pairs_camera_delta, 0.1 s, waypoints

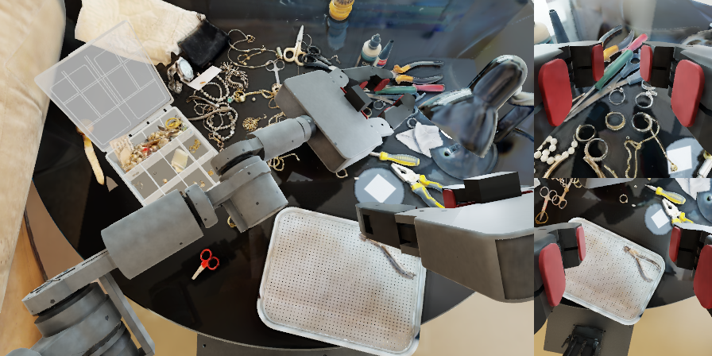R 203 42 524, -9 0 100, 98 -17 9, 106. L 271 -185 796, 72 -35 60, 55 81 -20, 51. Camera 753, 3 -30 -95

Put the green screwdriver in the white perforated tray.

R: position x=+0 y=+0 z=+0 rotation rx=+0.2 ry=-0.2 rz=+0.2 | L: position x=+0 y=-8 z=+8 rotation rx=-0.3 ry=+0.2 rz=+0.9 grip=+15
